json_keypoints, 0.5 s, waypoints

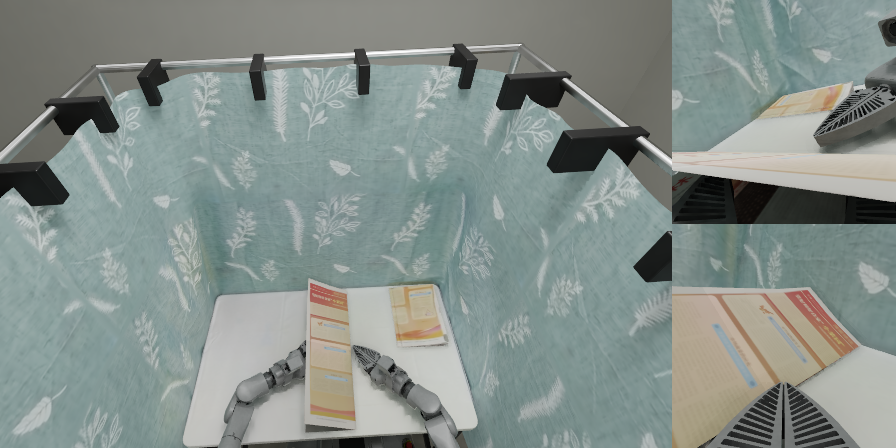R 538 -36 22, 74 63 -26, 67 -74 10, 0. L 546 59 33, 48 -86 -17, -86 -42 -30, 119. Camera -44 45 1291, 70 -3 -71, -6 -100 -2
{"right": {"points": [449.3, -111.0, 52.5, 530.9, -28.4, 20.7, 544.2, -43.2, 22.8]}, "left": {"points": [487.8, 161.7, 53.8, 486.3, 29.4, 12.3, 605.2, 87.9, 53.7]}}

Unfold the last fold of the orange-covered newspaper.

{"right": {"points": [449.5, -116.9, 53.0, 531.3, -34.0, 22.3, 544.6, -48.8, 24.4]}, "left": {"points": [487.7, 161.7, 60.7, 485.1, 28.9, 20.0, 605.1, 87.6, 61.0]}}
